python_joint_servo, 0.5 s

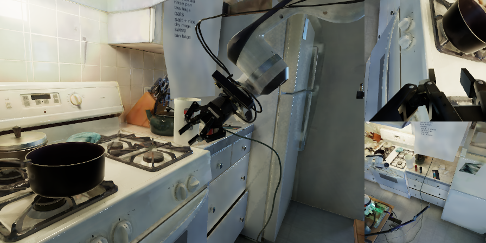R joints -62 3 61 -134 79 137 17, 585 106 145, 43 69 -58, 84 -6 54, 40. Camera 248 643 317, 54 -82 -20, -83 -56 5
arm.servo_j([-1.088, 0.049, 1.064, -2.340, 1.382, 2.397, 0.297])
arm.gripper.move(0.040)

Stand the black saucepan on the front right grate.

arm.servo_j([-0.875, 0.198, 1.048, -2.106, 0.751, 2.515, 1.138])
arm.gripper.move(0.045)
